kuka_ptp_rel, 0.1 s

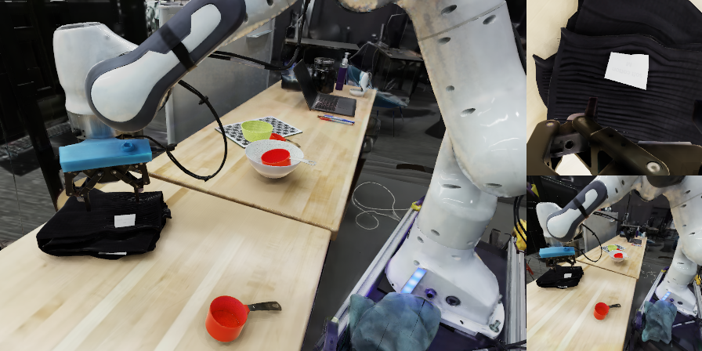R joints 16 34 18 -99 -13 131 67, 572 356 61, 0 1 -100, 46 89 1, 88. Camera 34 593 474, 48 -70 -52, -79 -61 8

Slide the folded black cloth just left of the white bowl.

PTP_REL {A1 0.06, A2 0.02, A3 -0.06, A4 0.00, A5 0.03, A6 0.03, A7 -0.01}
